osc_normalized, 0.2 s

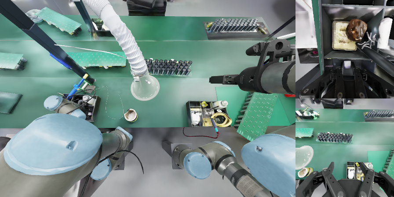R 374 -310 431, 50 1 -87, 1 -100 0, 88. L 307 473 23, 1 0 -100, 100 -1 1, 31. Camera 163 10 789, 33 -1 -94, -1 -100 1

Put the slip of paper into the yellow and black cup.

[0.000, 0.000, 0.000, 0.000, 0.000, 0.000, -1.00, -0.005, -0.001, -0.016, 0.001, 0.014, -0.040, 0.45]
